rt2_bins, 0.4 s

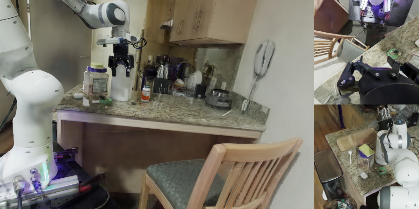R 406 75 172, -2 -18 -98, -16 97 -17, 87. Camera -180 -668 333, 74 61 -28, 66 -74 15

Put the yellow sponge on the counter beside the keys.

0 121 161 144 130 135 153 0
